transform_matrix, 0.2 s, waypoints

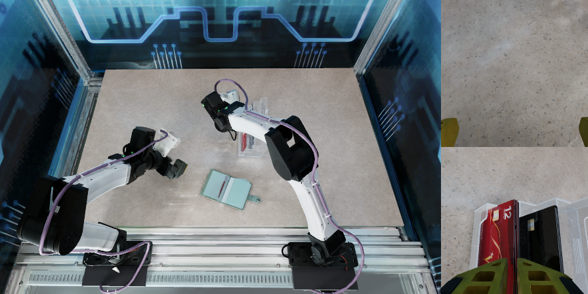R 477 -85 63, 64 -40 -66, -2 -86 51, 6. L 304 164 66, 51 -40 -76, -62 -79 0, 93. Camera -169 -12 933, 51 1 -86, 1 -100 -1
right matrix: 0.772 -0.016 0.635 0.477 0.313 -0.860 -0.402 -0.085 0.553 0.509 -0.659 0.063; gripper: 0.006
left matrix: 0.596 -0.617 0.513 0.304 -0.467 -0.787 -0.404 0.164 0.653 0.001 -0.757 0.066; gripper: 0.093

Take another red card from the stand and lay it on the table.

right matrix: 0.772 -0.017 0.635 0.478 0.310 -0.862 -0.401 -0.086 0.554 0.506 -0.661 0.062; gripper: 0.007
left matrix: 0.595 -0.618 0.514 0.304 -0.466 -0.786 -0.405 0.164 0.654 0.002 -0.756 0.066
